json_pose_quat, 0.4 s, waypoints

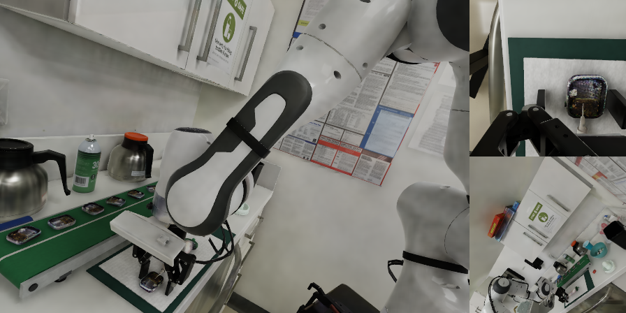R 386 296 13, -2 0 -100, 89 46 -2, 67. Camera 35 532 432, 69 -69 -23, -63 -72 29
{"arm": {"position": [0.386, 0.296, 0.013], "rotation": [0.010, -0.520, -0.854, 0.006], "gripper": 0.067}}

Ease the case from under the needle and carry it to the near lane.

{"arm": {"position": [0.386, 0.300, 0.010], "rotation": [0.003, -0.527, -0.850, 0.005]}}
